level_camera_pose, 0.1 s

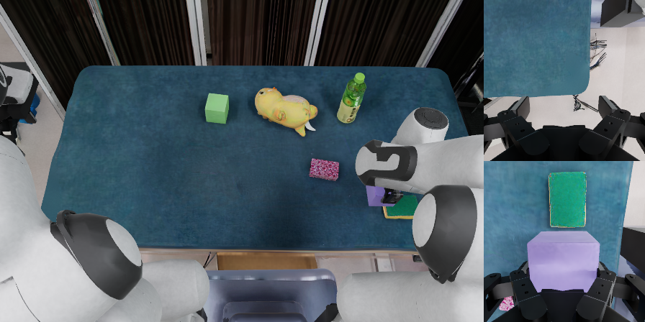R 392 1022 508, -1 100 0, -1 0 -100, 66. L -479 761 501, 2 100 -1, -2 -1 -100, 85. Camera 1151, 0 87 50, 100 0 0
R598756377499600500499500400066 L380690375502600499498499400085

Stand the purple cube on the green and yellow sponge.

R607757376500600500500500400041
